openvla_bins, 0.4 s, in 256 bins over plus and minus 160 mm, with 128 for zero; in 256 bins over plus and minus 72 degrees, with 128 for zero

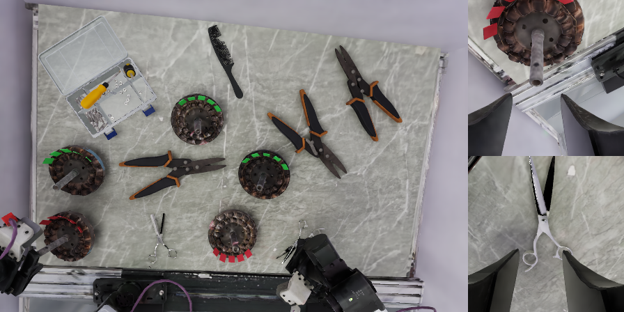R 199 261 791, -29 13 95, -70 -71 -12, 46. L -460 232 639, 16 -12 98, 85 53 -8, 52. Camera 804, 8 11 -99

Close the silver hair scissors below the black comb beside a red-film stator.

127 128 130 128 128 128 136 128 128 128 128 128 128 149
